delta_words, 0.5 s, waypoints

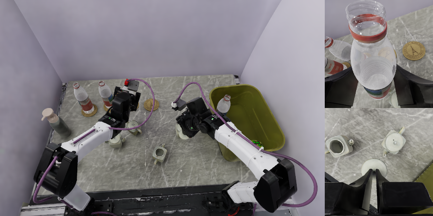R 100 779 413, -42 81 41, 70 1 71, 7. L -175 740 577, -1 28 96, 95 29 -8, 62. Camera 955, 0 82 57, 100 0 0

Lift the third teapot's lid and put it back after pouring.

R left 12 down 4 near 5 ccw 1 close 7 L left 4 up 19 away 78 tipaway 11 ccw 2 tipright 13 close 5
